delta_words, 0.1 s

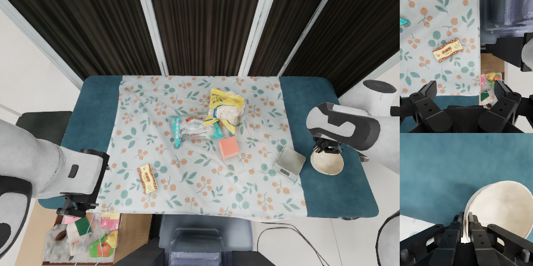R 481 678 221, 8 98 -19, 37 -21 -91, 6. L -271 456 49, -2 100 -4, -7 -4 -100, 85. Camera 761, -2 92 40, 100 2 0

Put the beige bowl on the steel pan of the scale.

R left 47 up 16 away 2 tipnear 2 cw 1 tipright 1 close 6
